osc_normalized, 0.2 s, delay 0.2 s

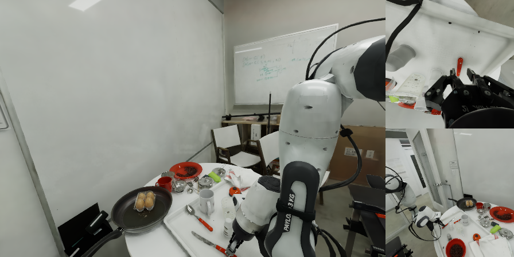R 567 114 51, 37 -4 -93, 9 100 -1, 41. Camera 402 563 636, 53 -81 -25, -84 -53 -7

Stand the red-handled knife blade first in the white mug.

[0.003, 0.000, -0.020, 0.000, 0.000, 0.000, 0.05]
